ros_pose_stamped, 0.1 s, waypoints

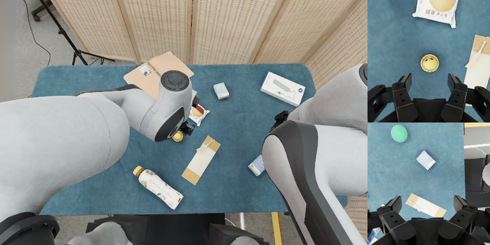R 329 -244 308, 1 -1 -100, -100 0 -1, 85. L 426 43 115, -1 0 -100, -38 -92 0, 59. Camera 160 3 840, 38 2 -93, 10 -100 2
right_pose: {position: {x: 0.3289, y: -0.2441, z: 0.3078}, orientation: {x: -0.707, y: 0.707, z: -0.004, w: 0.000}}
right_gripper: {position: 0.0849}
left_pose: {position: {x: 0.4256, y: 0.0427, z: 0.1148}, orientation: {x: 0.981, y: -0.194, z: -0.004, w: 0.000}}
left_gripper: {position: 0.0592}

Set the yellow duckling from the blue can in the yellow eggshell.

left_pose: {position: {x: 0.4258, y: 0.0426, z: 0.1174}, orientation: {x: 0.980, y: -0.199, z: -0.003, w: 0.001}}
left_gripper: {position: 0.0595}
